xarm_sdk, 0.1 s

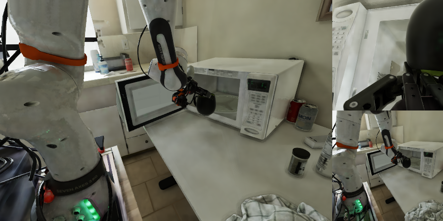R 600 205 180, 82 -18 -54, 13 98 -13, 7. Camera 92 -384 468, 36 84 -42, 90 -43 -9
arm.set_servo_cartesian([600.4, 205.4, 180.2, -166.7, 56.0, -176.2])
arm.set_gripper_position(70)

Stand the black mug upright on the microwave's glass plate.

arm.set_servo_cartesian([620.9, 215.5, 187.7, -164.9, 57.9, -174.3])
arm.set_gripper_position(2)
